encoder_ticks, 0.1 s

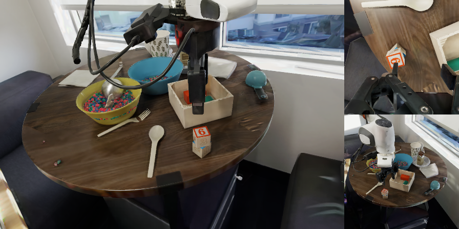R joints -7 16 -28 -108 9 122 12, 515 -338 109, -1 0 -100, 79 61 0, 69. Camera 237 -578 362, 51 60 -61, 71 -70 -10
1967,2234,1725,823,2155,3438,2187,69

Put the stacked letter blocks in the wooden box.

1940,2222,1732,804,2151,3453,2040,69
